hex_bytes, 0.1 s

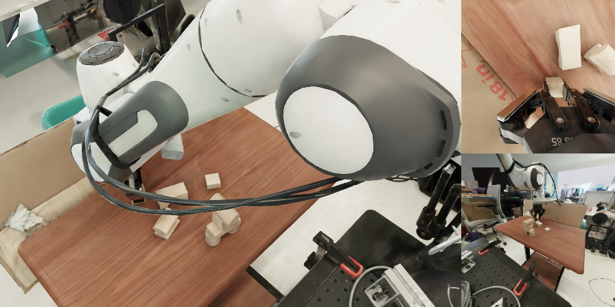R -192 713 523, -1 100 0, 21 0 -98, 29. Camera 736, 0 75 66, 100 0 0

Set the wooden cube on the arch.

804805785800800800FF0
